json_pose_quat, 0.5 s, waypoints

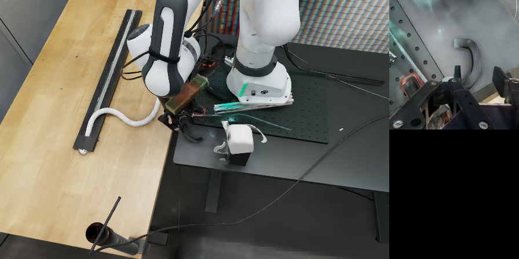R 225 -170 55, 23 38 -90, 86 -51 0, 46. Camera 645 -53 887, -44 -9 -89, -21 98 0
{"arm": {"position": [0.225, -0.170, 0.055], "rotation": [0.110, -0.847, -0.482, -0.196], "gripper": 0.046}}

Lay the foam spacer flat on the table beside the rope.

{"arm": {"position": [0.240, -0.157, 0.016], "rotation": [0.119, -0.828, -0.513, -0.192]}}
